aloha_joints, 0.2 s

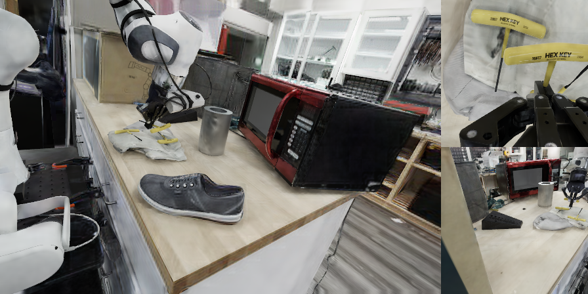R joints 62 -34 -78 -151 -13 132 -114, 380 -2 74, -8 42 -91, -93 -35 -8, 4. Camera 127 -662 311, 61 70 -37, 78 -59 19
[1.086, -0.588, -1.368, -2.636, -0.228, 2.297, -1.983, 0.04]

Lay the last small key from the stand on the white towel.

[1.103, -0.594, -1.491, -2.609, -0.178, 2.224, -1.988, 0.00]
